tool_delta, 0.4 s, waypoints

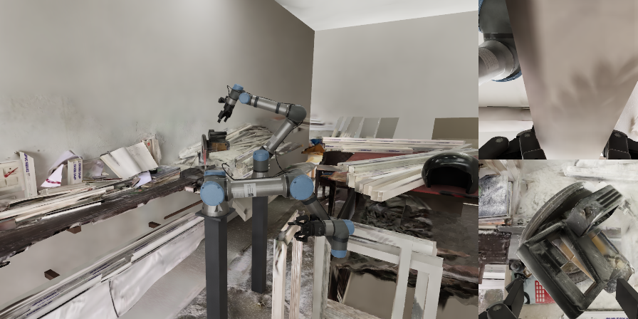R -140 171 2185, -44 87 23, 47 1 88, 88. L 249 627 1257, -100 0 -7, 0 100 0, 52. Camera 600, 0 21 98, 100 0 0

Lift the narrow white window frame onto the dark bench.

L499496501500500500460
